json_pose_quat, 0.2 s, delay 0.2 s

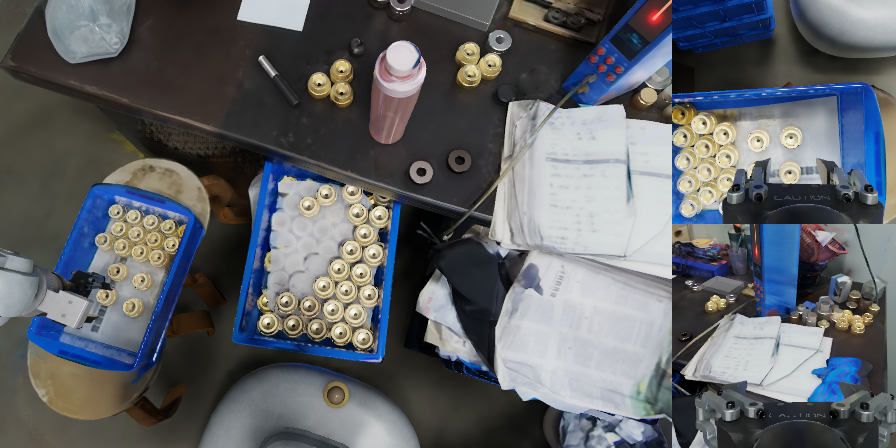R 416 -466 526, 77 27 -59, 34 -94 2, 101. L 195 485 155, 0 0 -100, -100 4 0, 52. Camera 270 39 1062, 22 7 -97, 30 -95 0
{"right": {"position": [0.416, -0.466, 0.526], "rotation": [0.069, -0.876, -0.161, -0.449], "gripper": 0.101}, "left": {"position": [0.195, 0.485, 0.155], "rotation": [0.001, -0.692, 0.722, 0.002], "gripper": 0.052}}

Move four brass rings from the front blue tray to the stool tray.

{"done": true}
